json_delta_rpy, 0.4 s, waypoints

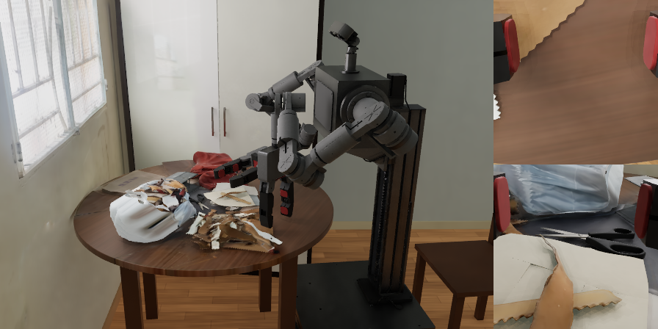R 450 -193 100, 86 48 -17, 49 -87 0, 106. L 270 71 34, -1 1 -100, -75 -66 0, 106. Camera 561 1777 880, -10 -93 -34, -99 10 0

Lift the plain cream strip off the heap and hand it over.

{"right": {"position": {"x": 0.1, "y": -1.6, "z": -1.7}, "rotation": {"roll": -0.1, "pitch": 0.2, "yaw": 0.2}}, "left": {"position": {"x": -0.2, "y": 0.4, "z": -4.3}, "rotation": {"roll": 0.3, "pitch": -0.2, "yaw": -0.2}}}
